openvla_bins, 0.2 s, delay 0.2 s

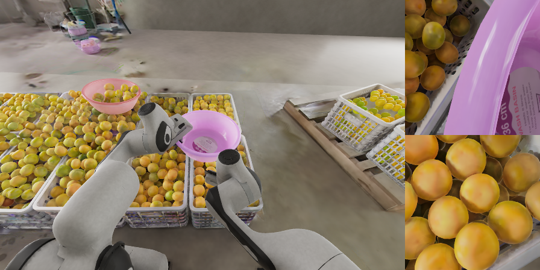R 111 252 756, 10 65 75, 88 29 -36, 70. L -115 38 834, 29 46 84, 75 -65 10, 10. Camera 1083, 1 -69 -72

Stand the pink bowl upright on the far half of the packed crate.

128 128 128 128 128 128 232 141 127 132 127 128 128 0
